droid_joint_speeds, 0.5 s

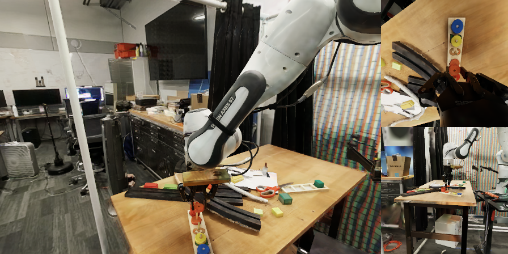R joints 4 13 1 -134 -4 147 47, 519 44 76, 0 -2 -100, 61 79 -2, 37. Camera 130 459 508, 69 -68 -24, -70 -71 -2

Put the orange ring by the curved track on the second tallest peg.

[0.00, 0.00, 0.00, 0.00, 0.01, 0.00, 0.00, 1.00]
